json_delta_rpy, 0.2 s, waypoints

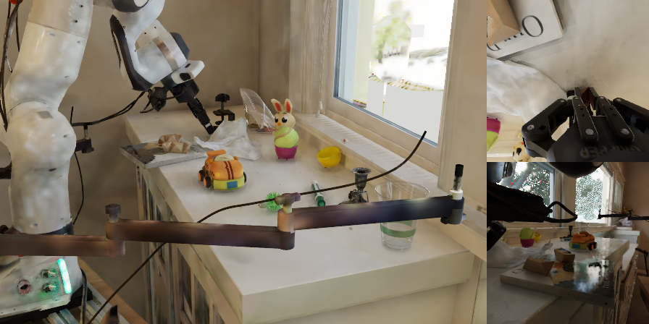R 589 290 23, 46 -18 -87, 36 93 0, 20. Camera -326 -1121 515, 56 76 -33, 81 -59 0

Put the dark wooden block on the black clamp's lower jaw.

{"arm": {"position": {"x": -3.3, "y": -0.7, "z": -0.3}, "rotation": {"roll": -0.1, "pitch": -0.1, "yaw": 0.0}, "grip": 0.41}}
